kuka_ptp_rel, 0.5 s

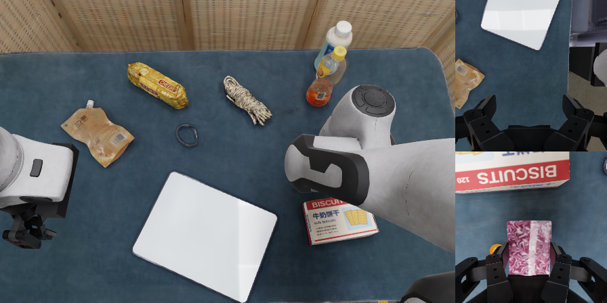R joints -3 18 0 -138 -1 155 128, 497 -265 61, 0 0 -100, -9 100 0, 52. L joints -1 -40 -1 -153 1 112 44, 327 247 313, -3 2 -100, -100 1 3, 85. Camera 217 -29 872, 36 -1 -93, 2 -100 1

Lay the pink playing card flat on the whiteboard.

R: PTP_REL {A1 3.69, A2 -7.35, A3 2.77, A4 -7.04, A5 -0.20, A6 -0.32, A7 0.93}
R: GRIP(11.7)
